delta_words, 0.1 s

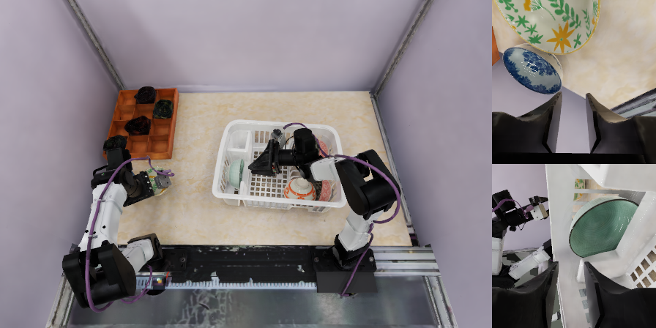R 2 813 438, -97 22 14, 23 97 4, 34. L -414 842 351, -13 95 29, 39 32 -87, 31. Camera 947, -2 87 48, 100 3 0

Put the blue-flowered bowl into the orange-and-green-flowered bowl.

R right 0 tipaway 0 L left 24 up 10 away 7 tipnear 1 ccw 1 tipright 1 open 1
